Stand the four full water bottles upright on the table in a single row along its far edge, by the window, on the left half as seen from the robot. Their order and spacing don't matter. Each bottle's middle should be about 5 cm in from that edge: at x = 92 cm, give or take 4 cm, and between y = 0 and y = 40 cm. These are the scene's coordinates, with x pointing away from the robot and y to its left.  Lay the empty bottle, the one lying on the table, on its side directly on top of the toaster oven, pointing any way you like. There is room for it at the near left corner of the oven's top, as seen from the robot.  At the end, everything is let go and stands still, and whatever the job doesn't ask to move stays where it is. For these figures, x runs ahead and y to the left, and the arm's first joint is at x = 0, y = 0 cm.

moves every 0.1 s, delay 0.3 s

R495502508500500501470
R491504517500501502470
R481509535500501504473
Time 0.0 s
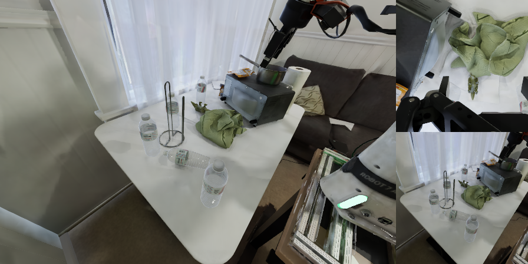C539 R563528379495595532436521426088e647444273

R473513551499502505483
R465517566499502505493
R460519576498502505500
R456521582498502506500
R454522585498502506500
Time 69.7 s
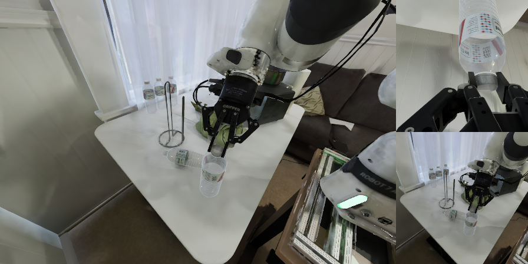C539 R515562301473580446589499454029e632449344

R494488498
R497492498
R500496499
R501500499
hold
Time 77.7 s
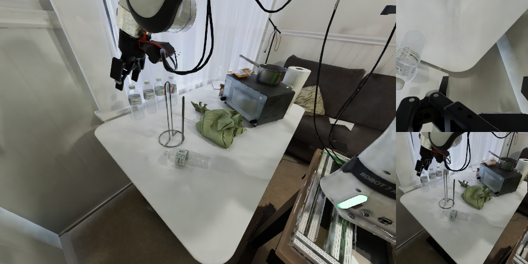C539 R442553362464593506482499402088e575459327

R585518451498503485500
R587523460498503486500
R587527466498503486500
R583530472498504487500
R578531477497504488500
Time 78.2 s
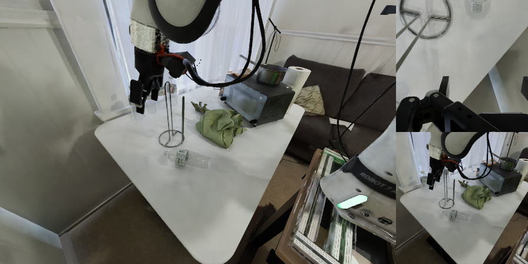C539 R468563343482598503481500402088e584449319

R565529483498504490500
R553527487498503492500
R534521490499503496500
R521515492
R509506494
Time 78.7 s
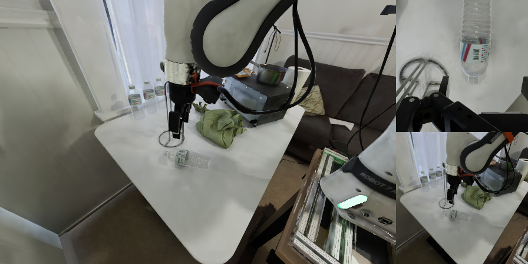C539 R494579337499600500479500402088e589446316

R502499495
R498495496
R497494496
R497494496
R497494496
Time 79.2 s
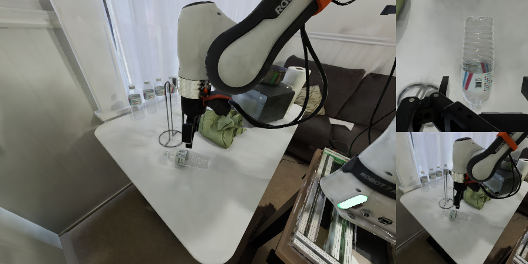C539 R500585336501600499478500402088e590446317

R498494496
R498494496
R499494496
R500495497
R501497498
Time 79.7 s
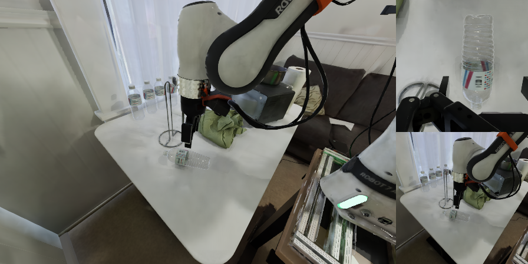C539 R500584336500600500477500403088e590446316

R502499499
R503500500
R503501500
R502501500
hold
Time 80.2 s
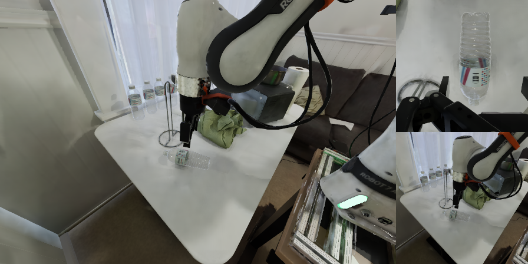C539 R499583335500600500477500403088e590445316

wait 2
R504511500499499499494
R508522499499499499494
R512544499
R511563499499498500500
R507574501
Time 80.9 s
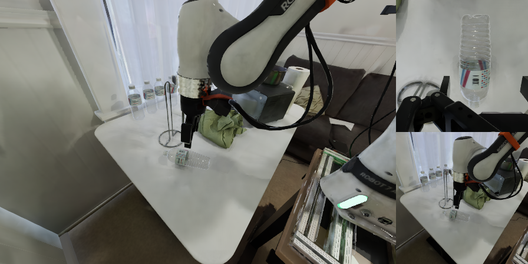C539 R501584334501600500477500403081e589446317

R502578501
R497566501
R493553501
R489534502
R487519504
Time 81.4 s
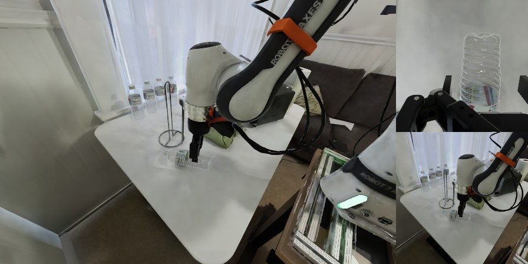C539 R507605333502600499479500402082e582451321

R487510504501500502460
R488507505501500502460
R489507504501500502460
R491507504501500501460
R492507503500500501460
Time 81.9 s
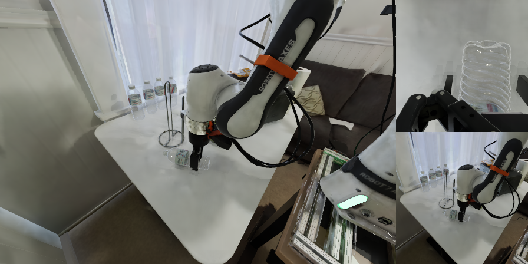C539 R506611333502600499479499402069e576456323

R495507502500500501460
R497507501500501500460
R500507500500500500460
R501507500
R502507499
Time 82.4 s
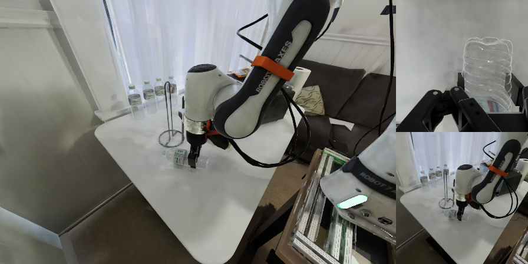C539 R504611334500600500479500402054e575457323

R502507499
R502507499
R507500502499501499490
R513493504
R527482510499504499490
R542471516499505499490
R551464519499506499490
R554458518499506500490
R543464509499503500490
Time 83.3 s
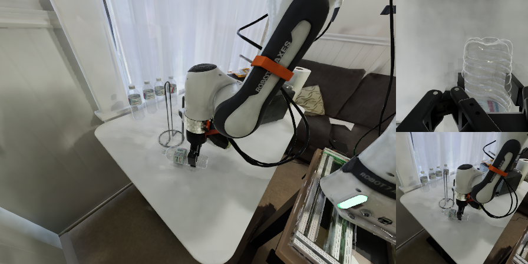C539 R506611336501600500477500403054e577455323

R531473499
R521482492
R515488490
R513490491
R512491493
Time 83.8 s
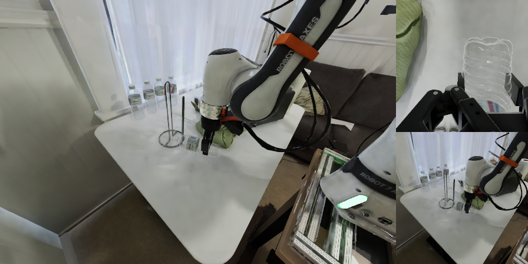C539 R516603343500600502471502404054e586449322

R510491496
R508492498
R505495500
R502498500
hold
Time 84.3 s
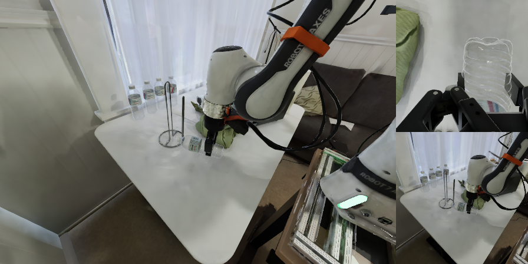C539 R519601341501600500472500404054e589447321

R498502500
R498502500
R498502500
R498502500
R498502500
R498502500
R498502500
R498502500
R498502500
R498502500
R498502500
R497502500
R497501500
R498500500
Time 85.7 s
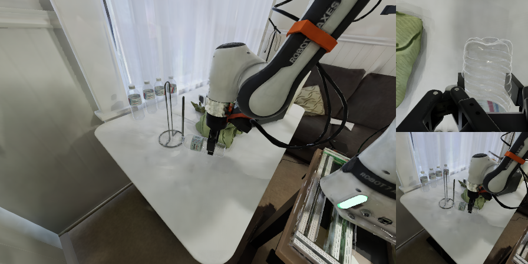C539 R520600341501600500472500404054e590446320

R499500500
hold
hold
hold
R508494505500502500490
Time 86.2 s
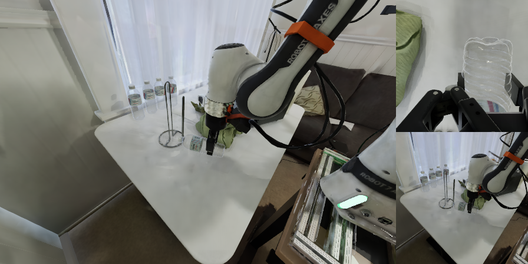C539 R520600341501600499472500404054e591446321

R516489511500503500490
R533477522500506500490
R550465533501507500490
R565453541501509500490
R574446544502510500490
R577443546502511501490
R577443545502512501490
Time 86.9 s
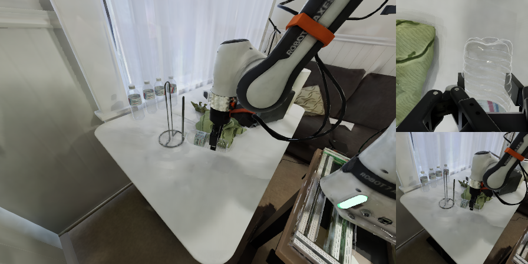C539 R527596349501600498464498407054e597444319

R575445545502512501490
R573447546502512501490
R570450547501512501490
R568452548501513501490
R566454550501513501490
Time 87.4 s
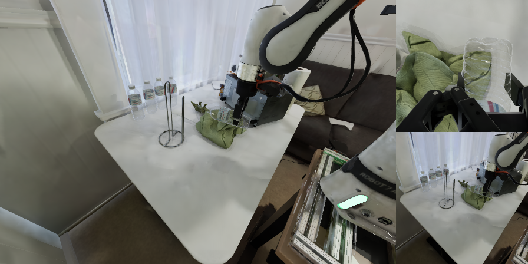C539 R551577369501600499450499413054e616437309

R564455552501513500490
R561458554501512499490
R560462555501512498490
R556469553501511498490
R553475551501510498490
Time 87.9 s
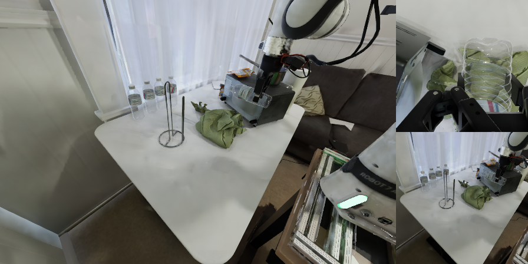C539 R573561388498600499435498424054e627436301

R547486546501508497490
R542495543500507497490
R534511536500505496490
R528522531499503496490
R520530524500501497490
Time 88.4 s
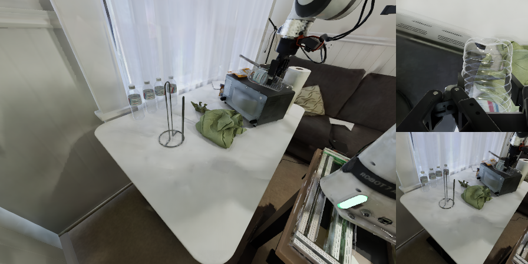C539 R590551405497600501424498434054e629436303

R514534519
R510529514
R508523510
R507514508
R507512505
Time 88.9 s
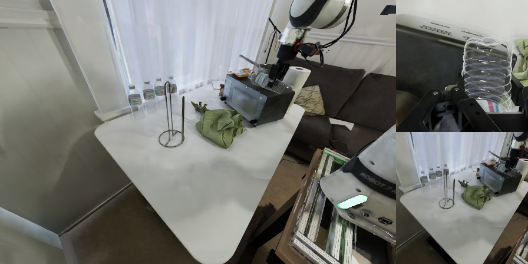C539 R596560412499600499423499437054e626437311

R507511504500500499520
R507511503500500499520
R507511503500500499520
R507510504501500499513
R506506504
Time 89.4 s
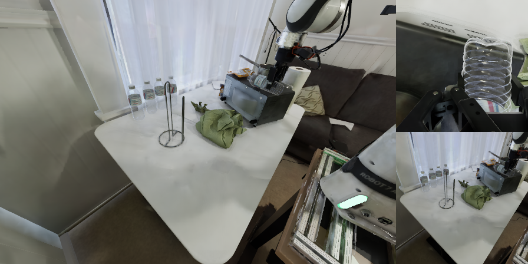C539 R596561413499600500423499437060e624437314

R505501502
R503497500
R501496499
R501496499
R501496498
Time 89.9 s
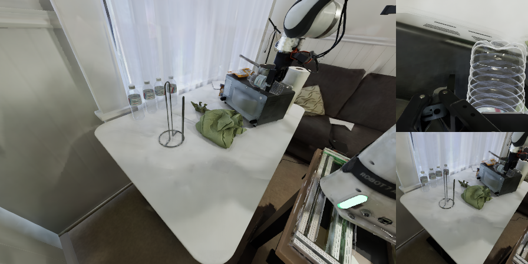C539 R597565414500600500422500437074e623437316

R501496498
R501497498
R501498497
R501499497
R500500497
R500501498
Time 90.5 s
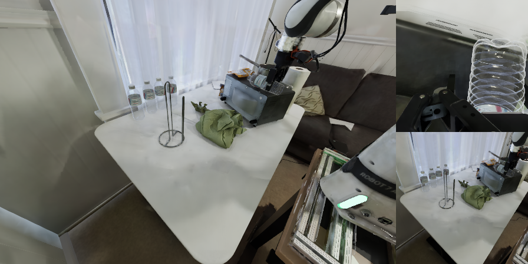C539 R597563415500600501423500437074e623437315

hold
hold
hold
hold
R500490500
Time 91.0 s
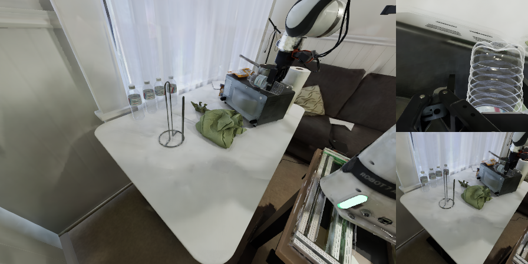C539 R597563414500600501423500436074e625437313

R500480500
R499461497
R498444496
R496438493
R494438489
R494451488
R494464488
R495480492
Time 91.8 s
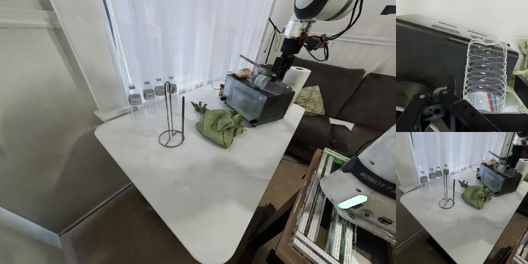C539 R598547412500600501423500436074e628436306

R496491497
R496497500
R496500501
R496500501
R496500501
